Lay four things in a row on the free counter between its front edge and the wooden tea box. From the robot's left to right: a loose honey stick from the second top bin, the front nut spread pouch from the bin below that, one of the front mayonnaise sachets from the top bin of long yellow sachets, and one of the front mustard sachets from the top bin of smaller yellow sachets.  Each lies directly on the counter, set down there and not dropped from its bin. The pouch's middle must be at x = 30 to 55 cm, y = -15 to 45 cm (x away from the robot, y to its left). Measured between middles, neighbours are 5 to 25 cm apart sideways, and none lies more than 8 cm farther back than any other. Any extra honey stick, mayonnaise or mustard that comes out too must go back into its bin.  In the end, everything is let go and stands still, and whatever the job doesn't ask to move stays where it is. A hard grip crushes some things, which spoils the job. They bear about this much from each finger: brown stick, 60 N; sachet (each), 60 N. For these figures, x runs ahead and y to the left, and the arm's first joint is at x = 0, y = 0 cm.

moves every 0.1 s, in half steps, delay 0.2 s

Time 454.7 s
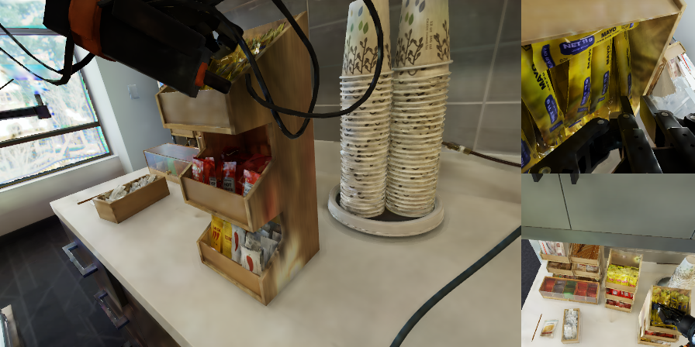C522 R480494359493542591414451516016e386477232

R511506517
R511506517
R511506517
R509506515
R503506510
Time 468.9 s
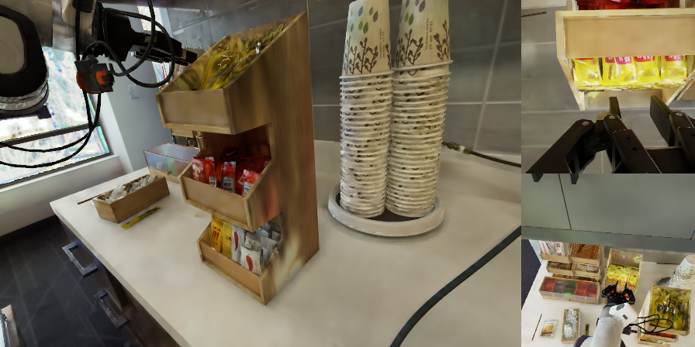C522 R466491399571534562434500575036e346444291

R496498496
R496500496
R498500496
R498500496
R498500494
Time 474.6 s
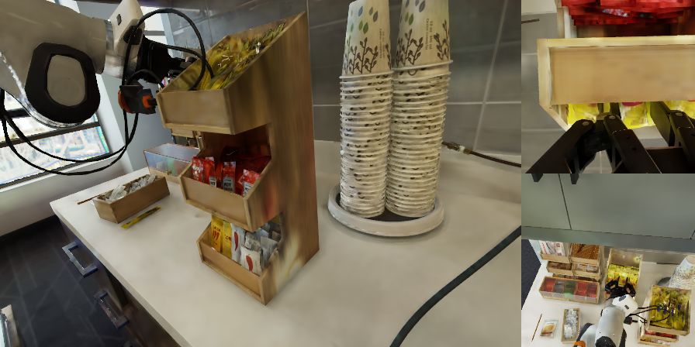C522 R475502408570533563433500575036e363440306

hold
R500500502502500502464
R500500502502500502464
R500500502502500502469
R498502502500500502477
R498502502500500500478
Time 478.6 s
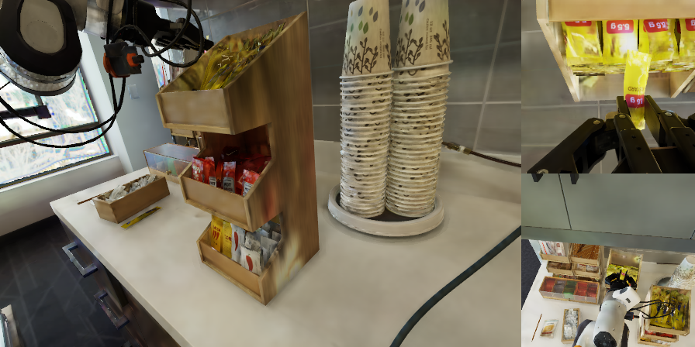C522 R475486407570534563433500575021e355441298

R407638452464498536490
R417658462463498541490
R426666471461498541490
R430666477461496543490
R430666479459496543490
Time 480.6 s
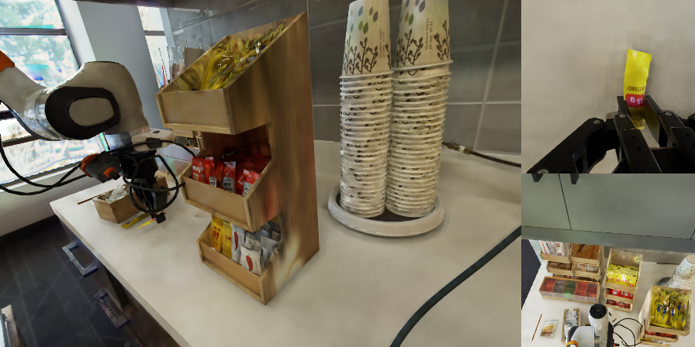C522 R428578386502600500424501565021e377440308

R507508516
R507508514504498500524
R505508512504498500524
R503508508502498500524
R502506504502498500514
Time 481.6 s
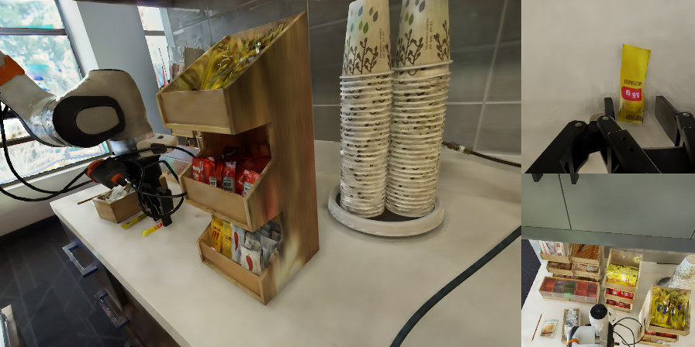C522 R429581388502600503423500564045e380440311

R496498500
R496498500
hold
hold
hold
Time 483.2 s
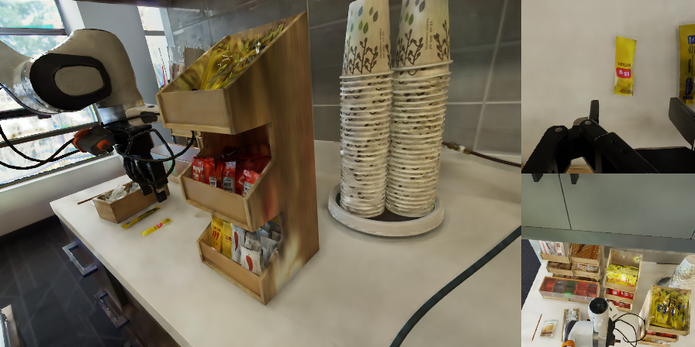C522 R429563388503600503424500565074e369439300

R481468485
R485488491
R487498493
R490502495
R492500495
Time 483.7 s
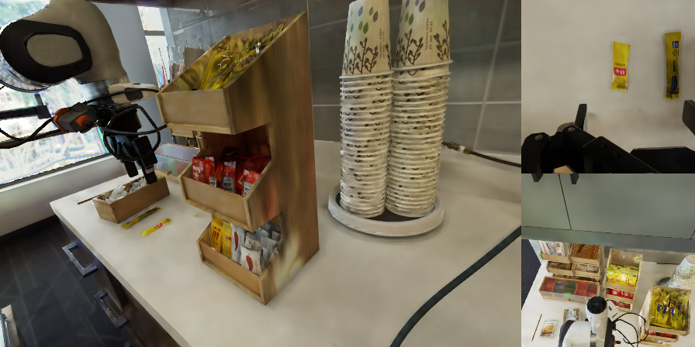C522 R427553385504600503423501564089e362440293

R496500496
hold
hold
hold
hold
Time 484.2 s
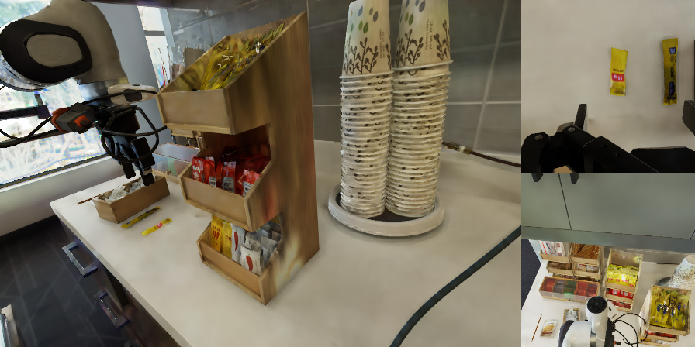C522 R426553385502600502423500564089e363440292

hold
hold
hold
hold
hold
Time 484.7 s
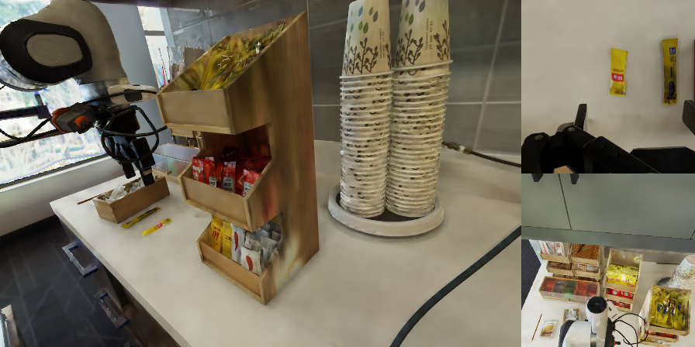C522 R426553385502600502423500564089e363440292

hold
hold
hold
hold
hold
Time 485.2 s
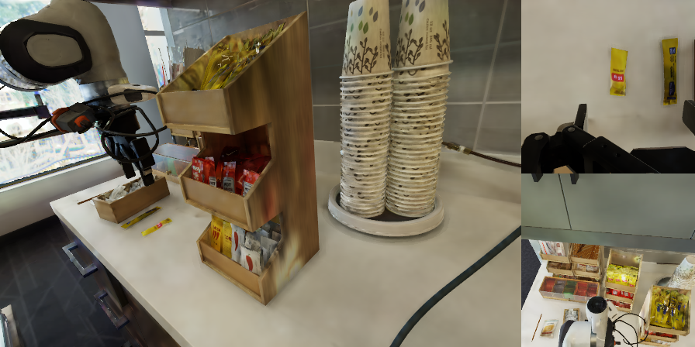C522 R426553385502600502423500564089e363440292

hold
hold
hold
hold
hold
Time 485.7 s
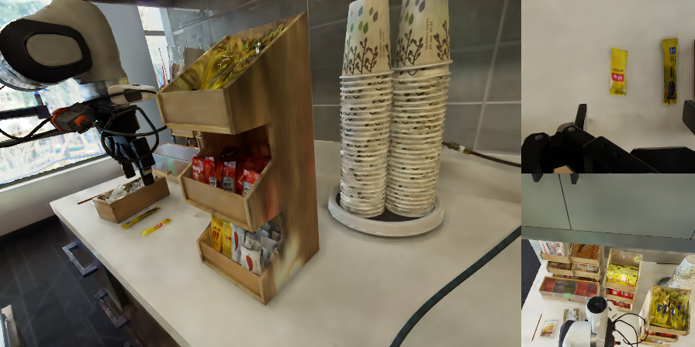C522 R426553385502600502423500564089e363440292

done
